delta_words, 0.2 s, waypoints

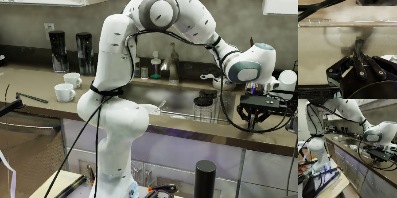R 416 580 1045, 4 99 13, -95 0 30, 13. Camera 604, 0 40 92, 100 0 0

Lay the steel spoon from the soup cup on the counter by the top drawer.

R up 1 tipaway 0 open 17
